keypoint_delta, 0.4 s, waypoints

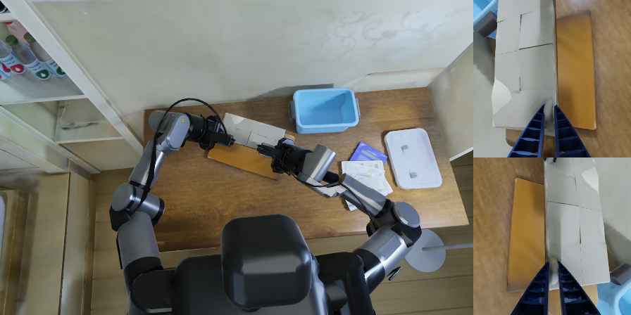R 122 1122 401, -38 80 47, 28 -38 88, 10. L -56 1123 458, 58 80 16, -28 38 -88, 11. Camera 1290, -1 95 32, 100 1 0

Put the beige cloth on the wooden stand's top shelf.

R499493496495507482505493515 L499491496495508483505494516
